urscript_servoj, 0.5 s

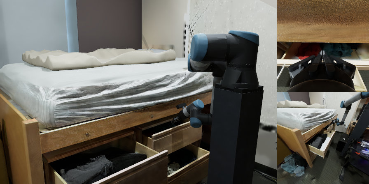R joints -220 14 66 -206 -53 -40, 701 -213 -418, 74 17 -65, 22 -98 -1, 1. Camera -623 848 203, 85 -48 -22, -49 -87 0
servoj([-3.8348, 0.2403, 1.1590, -3.5939, -0.9193, -0.6942])
rq_move(251)

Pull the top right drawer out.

servoj([-3.8100, 0.3708, 0.9399, -3.5234, -0.9365, -0.6689])
rq_move(253)
